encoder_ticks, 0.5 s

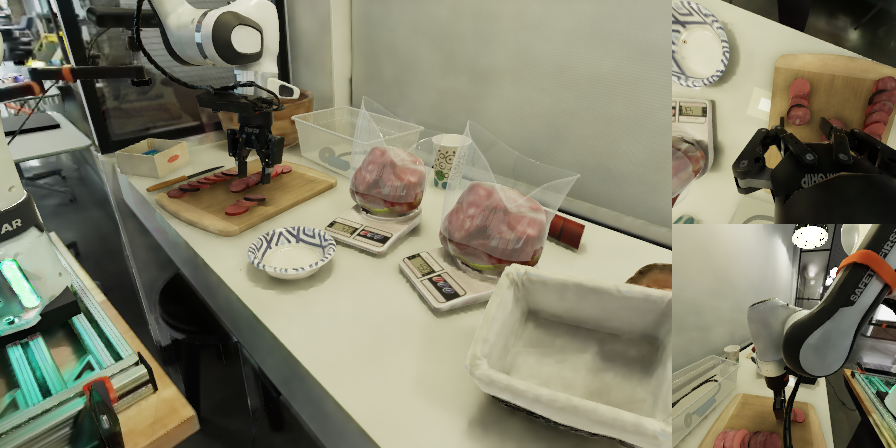R joints 17 20 -5 -133 1 142 -2, 456 99 72, -20 -5 -98, -23 97 -1, 66. Camera 1 -667 416, 59 66 -47, 73 -68 -3
2247,2276,1990,538,2057,3663,2028,66

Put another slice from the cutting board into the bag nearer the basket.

2243,2336,1996,539,2066,3729,2023,66
